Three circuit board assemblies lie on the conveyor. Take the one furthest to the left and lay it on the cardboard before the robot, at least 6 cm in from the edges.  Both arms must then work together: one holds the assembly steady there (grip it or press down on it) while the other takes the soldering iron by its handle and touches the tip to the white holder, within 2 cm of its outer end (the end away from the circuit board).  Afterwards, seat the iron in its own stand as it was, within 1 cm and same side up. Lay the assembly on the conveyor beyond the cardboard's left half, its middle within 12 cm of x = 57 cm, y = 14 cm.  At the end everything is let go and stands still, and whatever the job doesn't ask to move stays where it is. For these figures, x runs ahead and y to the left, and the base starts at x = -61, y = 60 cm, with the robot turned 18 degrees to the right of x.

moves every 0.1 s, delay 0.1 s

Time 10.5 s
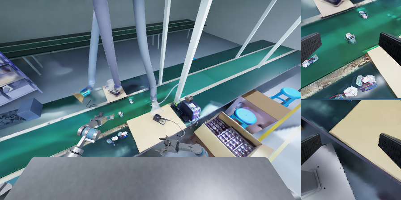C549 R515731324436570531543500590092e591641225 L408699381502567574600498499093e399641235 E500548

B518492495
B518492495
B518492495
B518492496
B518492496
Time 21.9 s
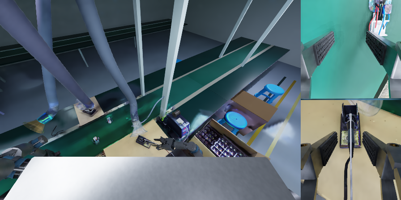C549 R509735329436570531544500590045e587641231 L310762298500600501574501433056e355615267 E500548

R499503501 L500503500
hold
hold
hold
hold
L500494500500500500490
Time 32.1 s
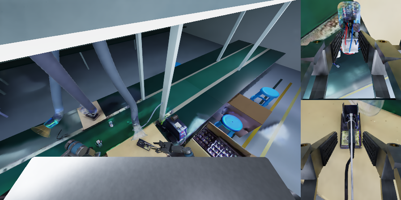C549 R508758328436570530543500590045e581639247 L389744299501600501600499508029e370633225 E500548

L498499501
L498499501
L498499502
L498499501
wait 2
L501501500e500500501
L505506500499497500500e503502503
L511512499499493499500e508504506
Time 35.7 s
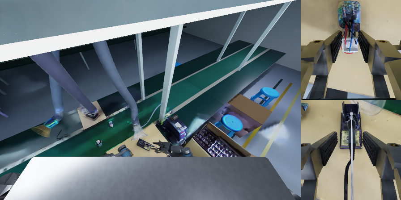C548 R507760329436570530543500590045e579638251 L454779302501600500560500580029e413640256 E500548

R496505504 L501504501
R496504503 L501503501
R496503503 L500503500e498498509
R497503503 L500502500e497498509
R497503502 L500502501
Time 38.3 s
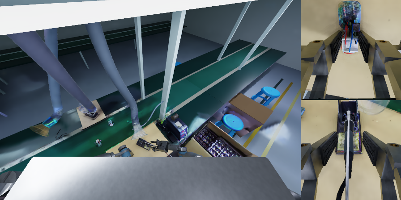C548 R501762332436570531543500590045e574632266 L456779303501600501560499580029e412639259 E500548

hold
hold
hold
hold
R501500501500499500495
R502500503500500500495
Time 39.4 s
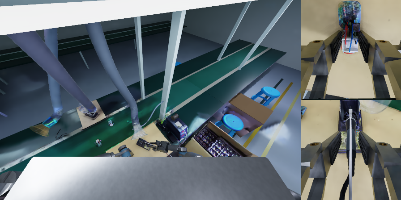C548 R502762332435570530543500590029e574632266 L456779303501600501560499580029e412639259 E500548

R501501500500500500491
R500500500500500500491
R500500501500500500491
R500500500500500500493
R500500500500500500494
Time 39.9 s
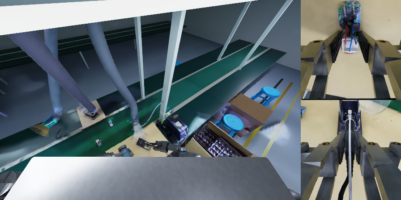C548 R502762332435570531543500590015e574632266 L456779303501600501560499580029e412639259 E500548

R500501499500500500495
R500501500500500500495
R505498498500500500506
R510496495
R513499489
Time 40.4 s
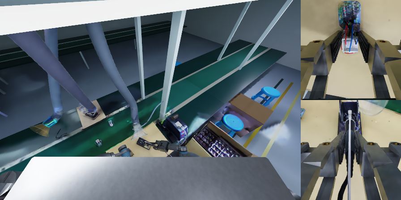C548 R503761333436570531544500590014e575634262 L456779303502600501560499580029e412639259 E500548

R513498492
R513497492
R512497493
R512497493
R509498495
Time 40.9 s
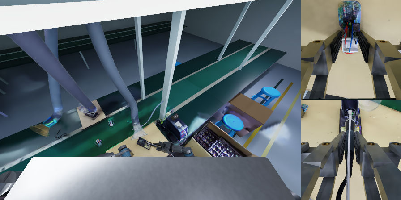C548 R510758330436570531543499590014e582639249 L456779303502600501560499580029e411639259 E500548

R509498495
R510496494
R512496493
R512496494
R512496495
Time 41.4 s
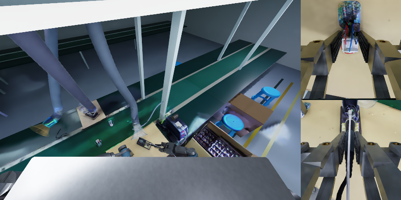C548 R516756327436570531543499590014e587641241 L456779303502600501560499580029e411639259 E500548

R510496495
R509497495
R508497496
R507498497
R507495497
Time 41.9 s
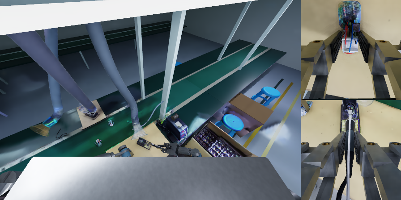C548 R520754325436570532543499590014e592642236 L456779303502600501560499580029e411639259 E500548

R508491496
R509491495
R509491495
R508491496
R506494497
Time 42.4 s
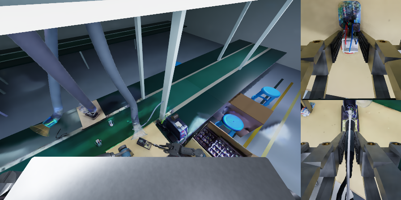C548 R524749323436570532543499590014e595642232 L456779303502600501560499580029e411639259 E500548

R503499498
hold
hold
hold
R496500497499499500500e499500501
R486502489497497499500e496501501
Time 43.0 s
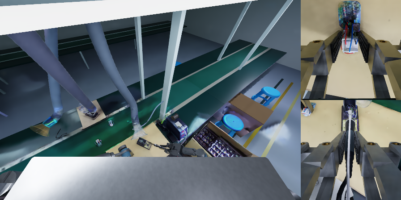C548 R525748321436570531543500590014e596642230 L456779303502600501560499580029e411639259 E500548

R474503480496495498500e492501501
R463504471495493497500e489501501
R458504465494492496500e486501502
R458503462493491494500e483500502
R460503462494491492500e482500503
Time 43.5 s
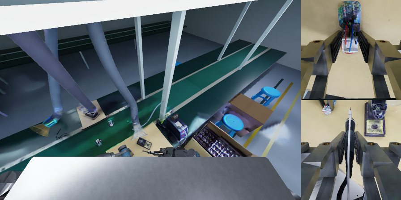C548 R509750307438576516534508594014e592642230 L456779303502600501560499580029e411639259 E500548

R464502467497492490500e482500502
R470501472499494489500e482499502
R474499479501495490500e483499502
R478497486502496491500e483498503
R482495492503497491500e485498503
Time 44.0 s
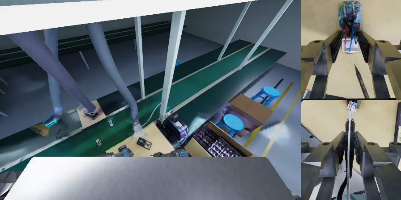C548 R492750292451587506525507597014e583641231 L456779303502600501560499580029e411639259 E500548

R487495498504499493500e488499502
R491495500504499495500e492499501
R494497500502499497500e495499501
R498499501e498500500
hold
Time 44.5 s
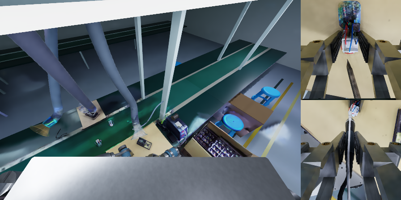C548 R486748291460591510524500597014e577641232 L456779303502600501560499580029e411639259 E500548

hold
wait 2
R499503501
R498505502
R498504503
R498504503
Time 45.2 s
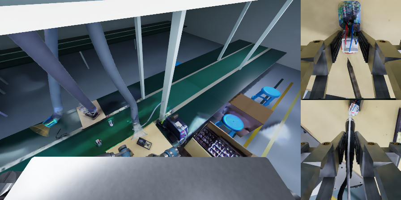C548 R486749291460591509524500597014e576640233 L456779303502600501560499580029e411639259 E500548

R498504503
R498504502
R498503502
R499504503e503501507
R499503502e504501507
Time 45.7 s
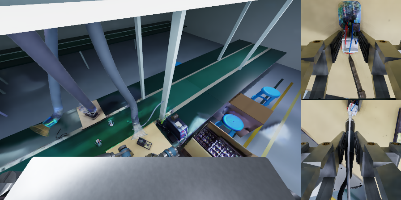C548 R484751292460591509524500597014e575640235 L456779303502600501560499580029e411639259 E500548

R500503501
R502504500
R502504499
R502504499
R502504498
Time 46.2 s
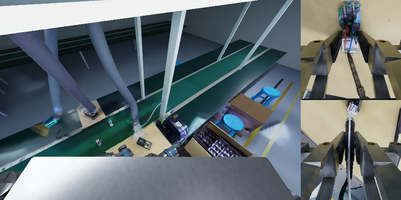C548 R485752293460591510524500597014e576640237 L456779303501600501560499580029e411639259 E500548

R501503499
hold
Re505501502
Re505501502
hold
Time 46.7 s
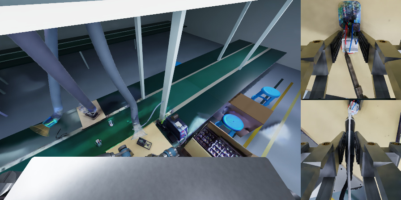C548 R485753292460591509523500597014e577640237 L456779303501600501560499580029e411639259 E500548

hold
hold
R500497500
R500493500
R502496501
R504499501
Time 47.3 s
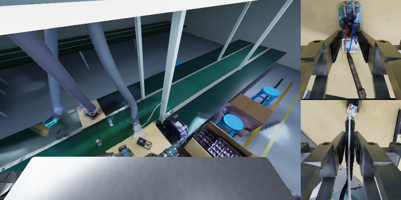C548 R485751293460591510523500597014e578641238 L456779303501600501560499580029e411639259 E500548

R505500501
R504500502
R504501502
R502501501
R501502500
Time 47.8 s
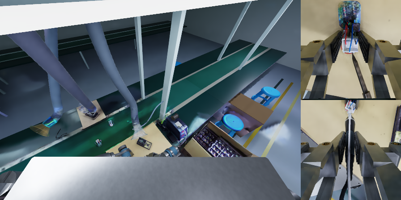C548 R487752294460591510524500597014e579641238 L456779303501600501560499580029e411639259 E500548

R500503500
R500504500
R500505500e504501505
R500504500e504501506
R500502501
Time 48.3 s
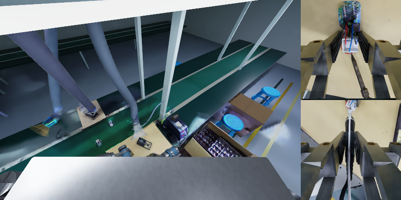C548 R488754293460591509523500597014e579641238 L456779303501600501560499580029e411639259 E500548

hold
hold
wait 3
R500497500
R500493500
R499496499
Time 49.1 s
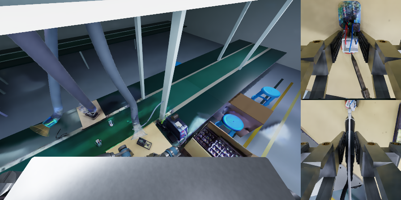C548 R487753294460591510524500597014e580641239 L456779303501600501560499580029e411639259 E500548

R496500499
R496501500
R498502500
R499504500
R500505500
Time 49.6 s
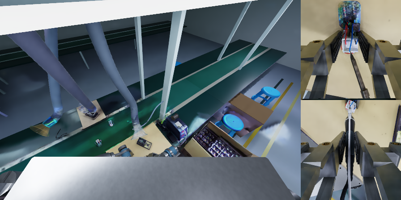C548 R487753293460591510524500597014e579641239 L456779303501600501560499580029e411639259 E500548

R500505499
R500504499
hold
hold
hold
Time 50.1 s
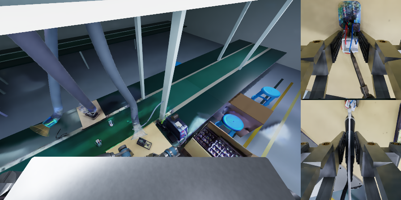C548 R487755293460591510524500597014e579641239 L456779303501600501560499580029e411639259 E500548

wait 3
R501494500
R503489498
R504488497
R503489498
R502495499
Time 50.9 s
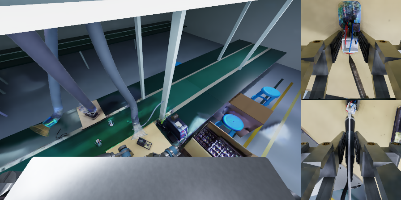C548 R487750293460591510523500597014e581641238 L456779303501600501560499580029e411639259 E500548

hold
hold
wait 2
R503501501500501501500e503501499
R510503505499501503500e510502498
R520505511498502506500e518502498
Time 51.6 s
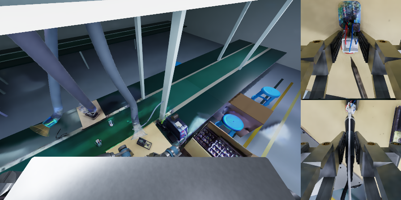C548 R488749293459591510524500597014e583642237 L456779303501600501560499580029e411639259 E500548

R530504520498505509500e525503496
R541503530500508510500e531502495
R549499540502510509500e533501495
R554496544504510508500e531500496
R553495543506509506500e527499496
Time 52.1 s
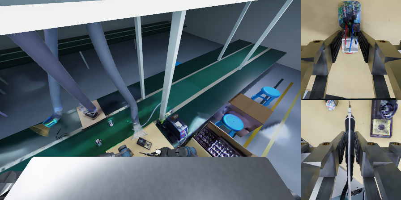C548 R508749309446582516534504594014e596642235 L456779303501600501560499580029e411639259 E500548

R547495538505508504500e522498497
R531496523503505502500e513499498
R512498508e505500498
R502500501
hold
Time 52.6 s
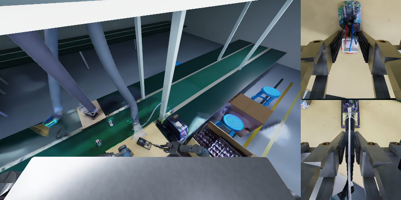C548 R526747322444578527543500590014e605642234 L456779303501600501560499580029e411639259 E500548

hold
hold
R496504502
R491508504
R490509504
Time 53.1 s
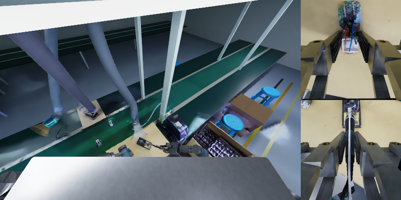C548 R524749321444579526543500590014e604642234 L456779303501600501560499580029e411639259 E500548

R490509504500500499500
R490509505
R489508504
R488506505
R488505506
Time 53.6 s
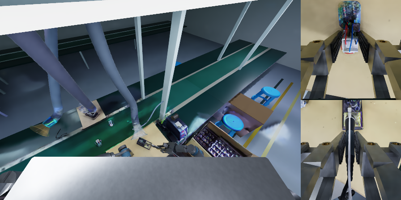C548 R519754323445579526543500590014e598642239 L456779303501600501560499580029e411639259 E500548

R488504506
R488505506
R487505506
R500500500500500500500 B500500500
R500500500500500500500
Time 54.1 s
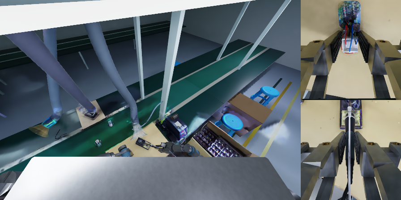C548 R514756326445579526542499591015e593642243 L455779303501600500560499580029e411639260 E500548

R502506500
R500503499
hold
hold
hold
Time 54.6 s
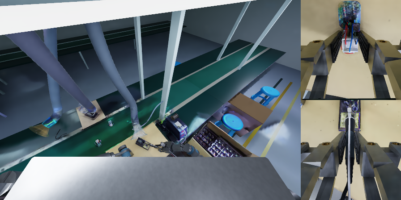C548 R515757326445579526543499590014e593642243 L455779303501600500560499580029e411639259 E500548

R498500501
R497500502499500499500
R496500502
R497500501500500498500
R497500501
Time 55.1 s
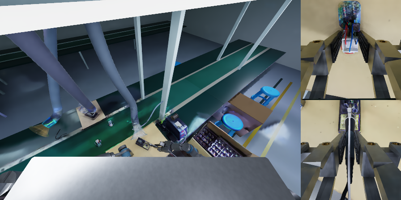C548 R513756326446580526543500590014e592641244 L455779303501600500560499580029e411639259 E500548

R496501502499500499500
R496500502
R497500502500500499500
hold
hold
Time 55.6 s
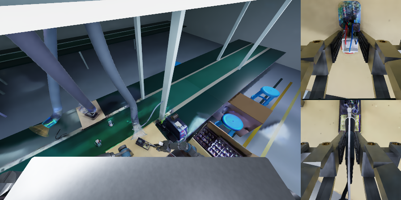C548 R511756327448581525543500590014e590641246 L455779303501600500560499580029e411639259 E500548

hold
hold
R498501501
R496502502
R496502502
R497501501
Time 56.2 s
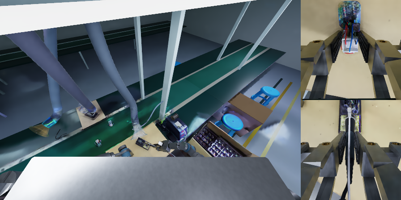C548 R510757327448582525543500590014e589641247 L455779303501600500560499580029e411639259 E500548

R497501502
R497502502
R496502502
R497501502
R497501502
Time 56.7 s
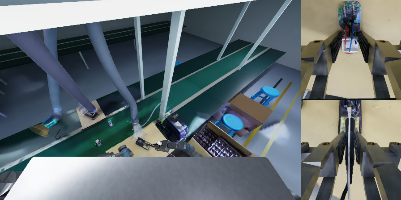C548 R509758328448582525543500590014e587640248 L455779303501600500560499580029e411639259 E500548

R497502502
R496502502
R497501502
hold
hold
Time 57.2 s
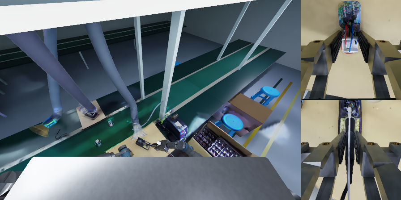C548 R508758329448582525543500590014e585640250 L455779303501600500560499580029e411639259 E500548

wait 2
R497501501
R495502502499500499500
R494502503
R495501503
R496501502
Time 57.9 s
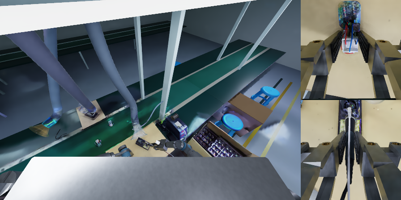C548 R506759330449582524543501590014e583639252 L455779303501600500560499580029e411639259 E500548

R496502502
R496502502
R496501502
R496501502
R497501502
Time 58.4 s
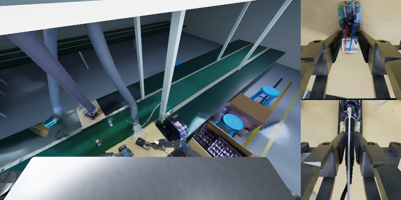C548 R504760331449582524543500590014e581638254 L455779303501600500560499580029e411639259 E500548

R497501502
R497501502
R496501502500500499500
R496501502
R496501502
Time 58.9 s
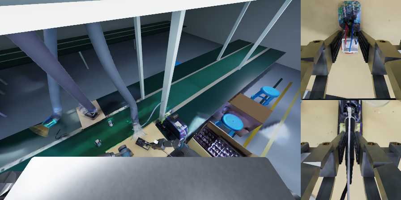C548 R502760332449583524543500590014e579638256 L455779303501600500560499580029e411639259 E500548

R497501501
hold
hold
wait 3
R499501501
R497502502
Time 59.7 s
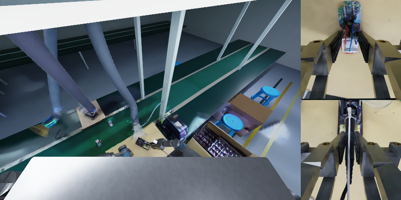C548 R501761332449583524543500590014e577637258 L455779303501600500560499580029e411639259 E500548

R496502502
R496502502
R497502502
R497502502
R496503502
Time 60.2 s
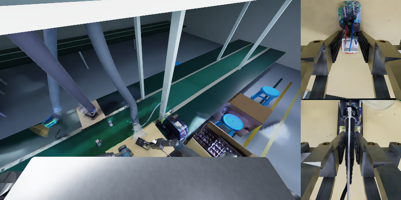C548 R499762333449583524543500590014e575635260 L455779303501600500560499580029e411639259 E500548

R496502503
R500500500
R500500500
R502499499
R502498499
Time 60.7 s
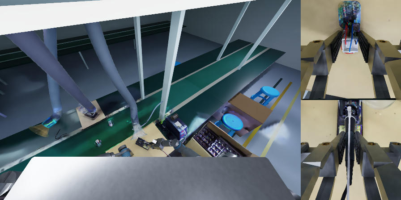C548 R499762333449583524543500590015e574635261 L455779303501600500559499580029e411639259 E500548

R502500499e502501499
hold
hold
hold
hold
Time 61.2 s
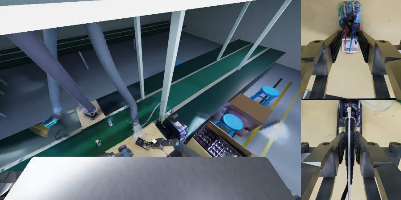C548 R499761333449583524542499591014e575635260 L455779303501600500560499580029e411639259 E500548

R499500500500499499500
R498499501499499498500
R498499502
R498500501
R498501501
R498501501
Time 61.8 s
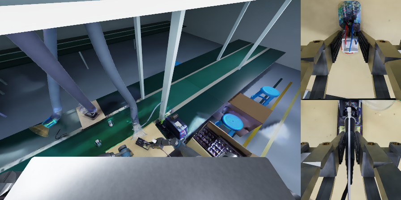C548 R499761333450584523543500591014e574635261 L455779303501600500560499580029e411639259 E500548

hold
hold
hold
hold
R499500500500500499540
R499500500500500500540
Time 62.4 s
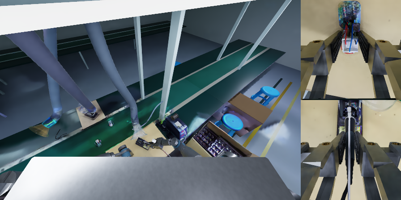C548 R499762333451584523543500590020e574635261 L455779303501600500560499580029e411639259 E500548

R499500500501499500531
R500501500500500500512
hold
hold
hold
